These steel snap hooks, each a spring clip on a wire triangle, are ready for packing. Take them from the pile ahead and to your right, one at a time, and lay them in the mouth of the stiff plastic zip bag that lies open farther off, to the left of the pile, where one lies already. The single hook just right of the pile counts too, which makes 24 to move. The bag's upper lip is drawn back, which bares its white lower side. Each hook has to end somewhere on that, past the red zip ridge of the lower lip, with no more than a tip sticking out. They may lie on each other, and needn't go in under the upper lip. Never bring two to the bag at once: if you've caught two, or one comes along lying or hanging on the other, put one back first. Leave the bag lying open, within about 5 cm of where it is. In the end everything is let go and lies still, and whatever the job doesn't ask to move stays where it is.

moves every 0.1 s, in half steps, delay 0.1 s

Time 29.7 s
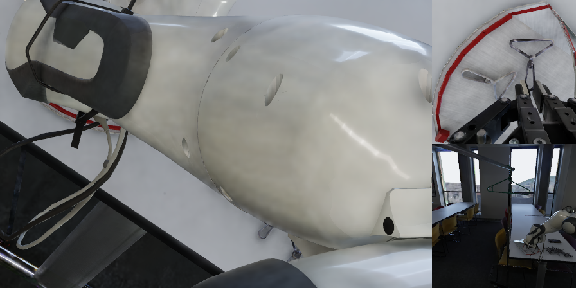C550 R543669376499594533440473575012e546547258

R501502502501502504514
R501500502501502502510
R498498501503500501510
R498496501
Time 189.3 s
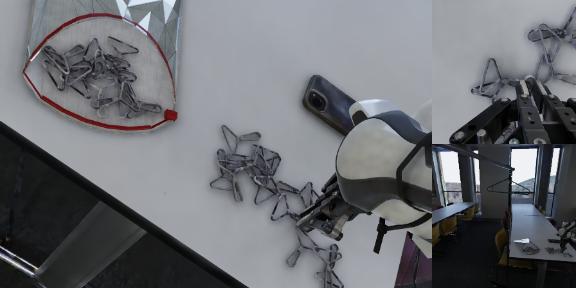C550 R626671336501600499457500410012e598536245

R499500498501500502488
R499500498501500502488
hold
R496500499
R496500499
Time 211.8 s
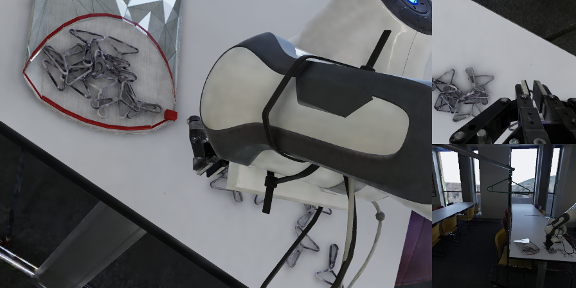C550 R578655337500600502400500497012e571521240

R423528576507496502490
R426528579507496502490
R430532584504494501490
R435532587504494501490
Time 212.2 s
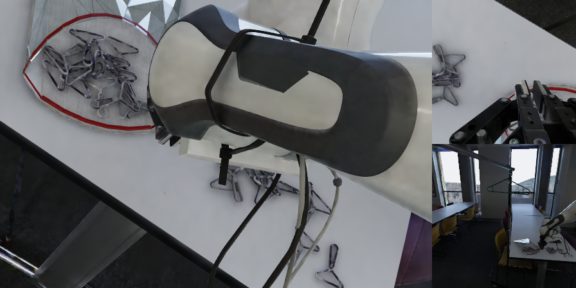C550 R564656347500600506400501494012e566526246

R439534590503496501490
R450538597503496503490
R460542601
R471542597501498502490
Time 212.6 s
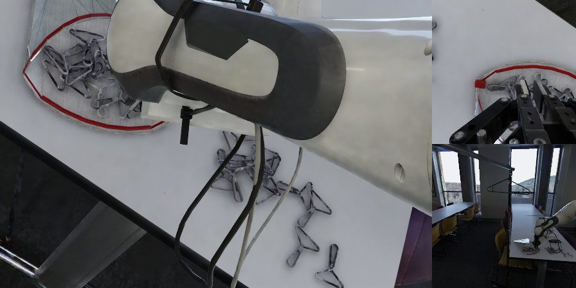C550 R555659358501600508400501491012e563533252

R483548595
R491552594
R494550579
R498546565
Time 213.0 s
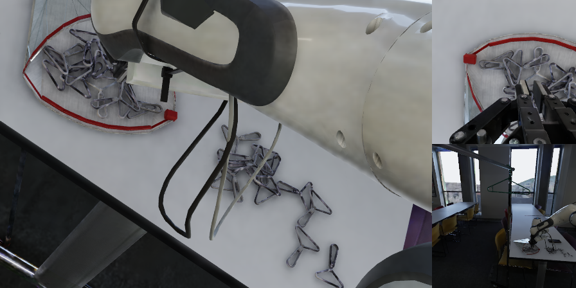C550 R553663369501600508401502490012e562544258

R497540544
R497532529
R496524518
R498518511
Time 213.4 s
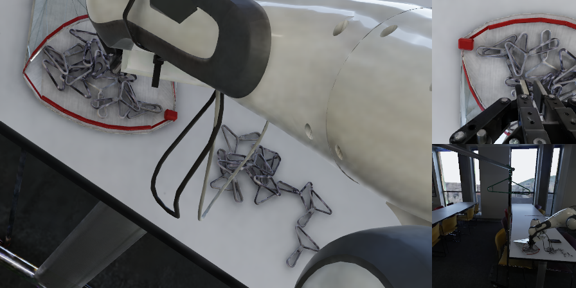C550 R553667374501600508401502490012e562551262

R497514510501500502514
R498512507501500502510
R498510507501500502510
R498510507
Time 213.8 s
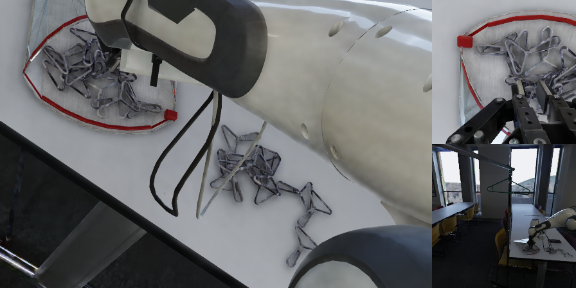C550 R553667375501600508401502490021e562552262

R499496503
R497482499
R499466473
R498452446
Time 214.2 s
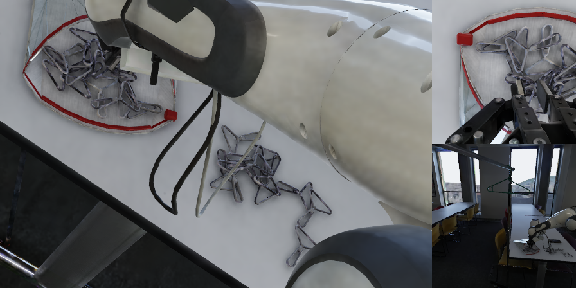C550 R553667376501600509401502490022e562551262

R509448418497504503500
R521448397497508503500
R530452389499510504500
R548462391499512504500
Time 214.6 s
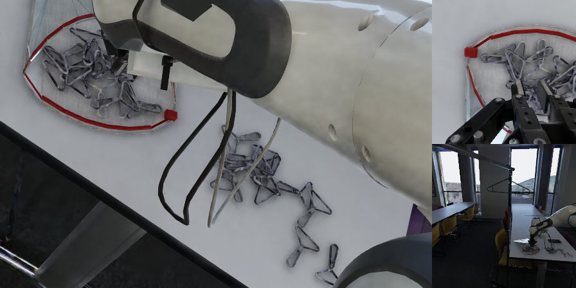C550 R554663371501600507400502491022e562545259

R562470395499512504500
R571476400499514504500
R551482422502510506500
R554484432502510506500
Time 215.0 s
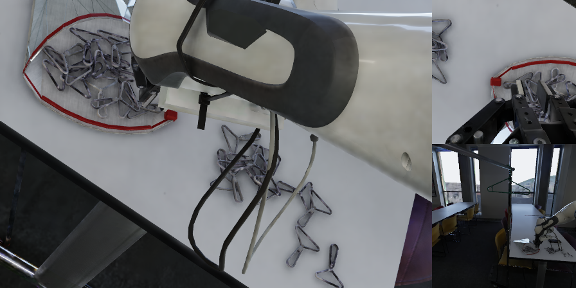C550 R562659359502600505400502496022e565535253

R558486437502510506500
R569488437502510506500
R552488450502508506500
R558488454502506506509
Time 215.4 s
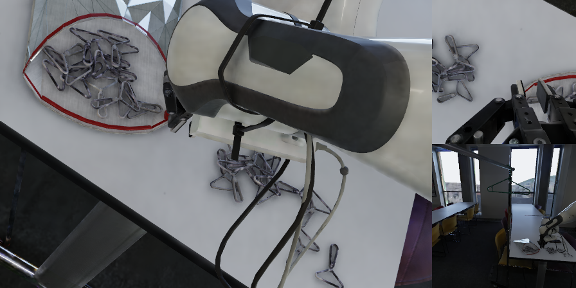C550 R573658351502600504400502502022e569530249

R564490458503506508509
R576490458503506508506
R558492466505504507500
R563492467504506505500
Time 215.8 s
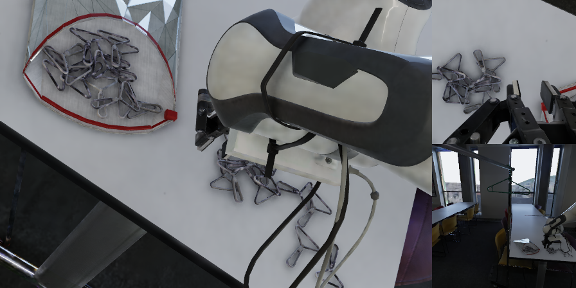C550 R584658347502600502400502507031e573528247

R564492466504506505500
R573492466502506506500
R555492470504504505500
R559492468502504506500
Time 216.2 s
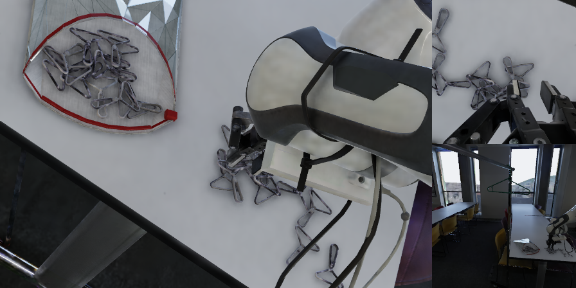C550 R595659344502600502401502511031e576528246

R563492467502506506500
R575492465502508506500
R555492470502504506500
R559494468502504506500
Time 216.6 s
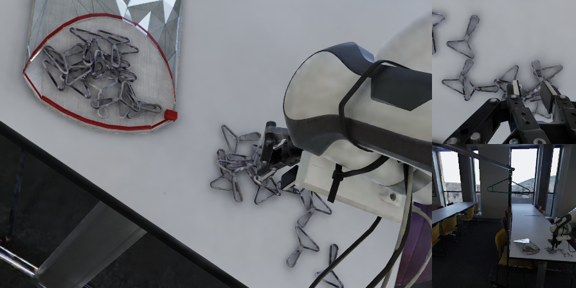C550 R607659341503600501401502516031e580528246

R561494468500506506500
R573496466500506506500
R553496470501504508500
R558496473501504508500
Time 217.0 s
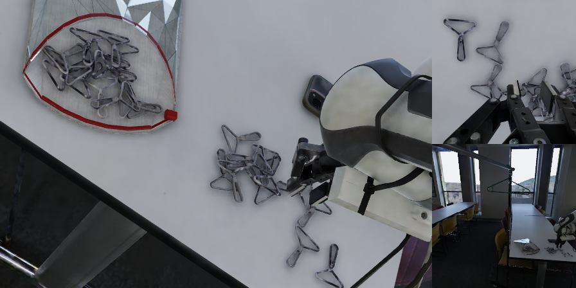C550 R618659338503600501402503520031e583527245

R561498474500506506500
R566498476500506506500
R552500484500504506500
R545502488500504506500
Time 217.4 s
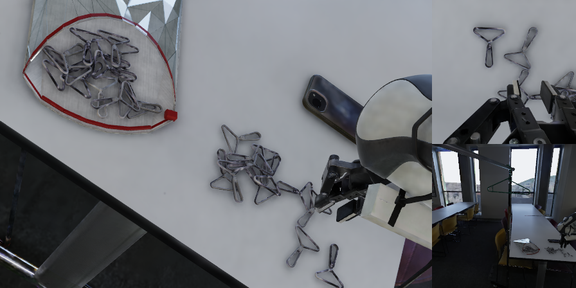C550 R628658334503600500403502524031e586527244

R537506491502502506500
R534506494502502506500
R530508494502502506500
R526506495502500506500
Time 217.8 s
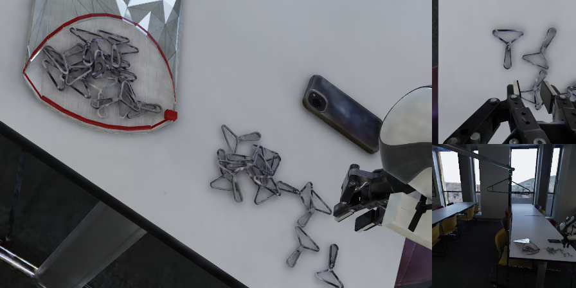C550 R634658332503600499404503527031e589528243

R516506498503500508500
R515506499503500508500
R513506500502500506500
R515506499502500506500
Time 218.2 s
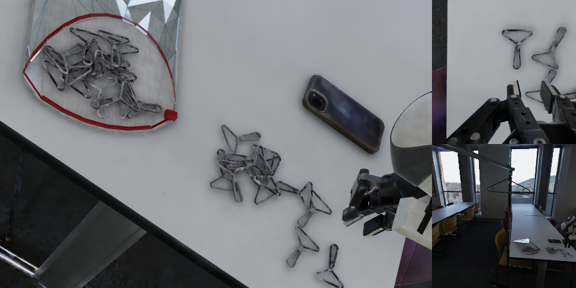C550 R637658331502600499404503528031e590529243

R516506496502498506500
R514506497502498506500
R510504499502498506500
R504504501502498506500
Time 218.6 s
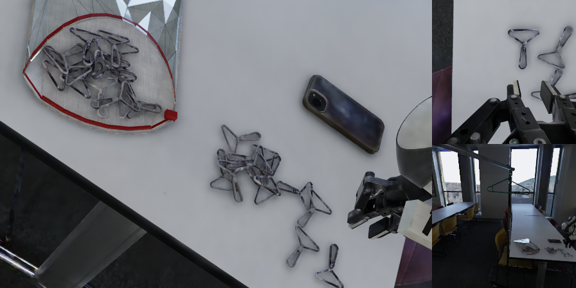C550 R640658330503600499404503529031e591529243

R501504502502498506500
R498504501502498506500
R498506501502498506500
R500504500502498506500
